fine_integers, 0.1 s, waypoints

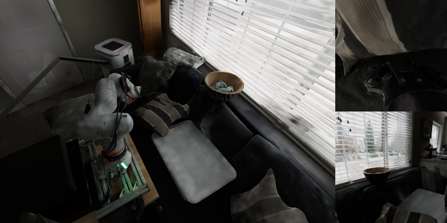R 392 611 105, 40 0 -92, -92 -1 -40, 48. Camera 38 -546 1257, 33 60 -73, 88 -48 0
39245,61122,10493,-20007,19858,-4166,4813

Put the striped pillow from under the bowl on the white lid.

39001,61862,9624,-20046,19664,-4195,4835
